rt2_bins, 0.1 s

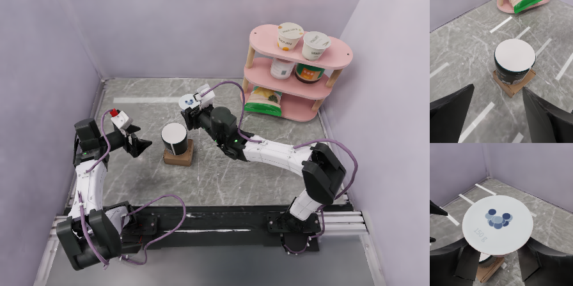R 339 80 293, 78 63 -3, 63 -78 0, 53. L 281 252 214, 63 -73 -26, -75 -66 2, 79. Camera -187 17 949, 51 -3 -86, -2 -100 3

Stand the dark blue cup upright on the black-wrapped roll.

0 127 133 122 128 128 132 111 128 128 128 128 128 128 21
